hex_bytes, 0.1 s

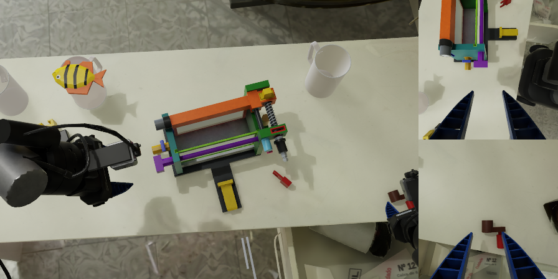R 413 1072 170, -2 85 52, 94 -16 30, 47. L -166 943 208, 48 87 14, 27 0 -96, 45. Camera 1125, 0 96 28, 100 0 0

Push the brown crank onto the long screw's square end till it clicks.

8057FF7FE80080080088D8008008008008008008E7
